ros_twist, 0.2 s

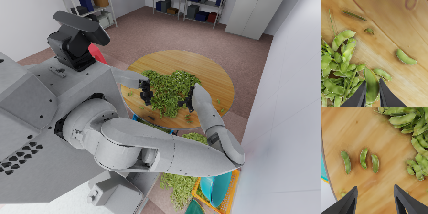R 559 -261 100, -2 1 -100, 71 70 -1, 50. L 463 78 66, -1 1 -100, -68 73 1, 17. Camera -49 -379 906, 50 32 -80, 54 -84 0

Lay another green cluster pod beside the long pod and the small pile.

right_twist: {linear: {x: 0.000, y: 0.000, z: 0.000}, angular: {x: 0.00, y: 0.00, z: 0.00}}
right_gripper: {position: 0.050}
left_twist: {linear: {x: 0.020, y: 0.120, z: -0.002}, angular: {x: 0.01, y: 0.03, z: -0.06}}
left_gripper: {position: 0.014}
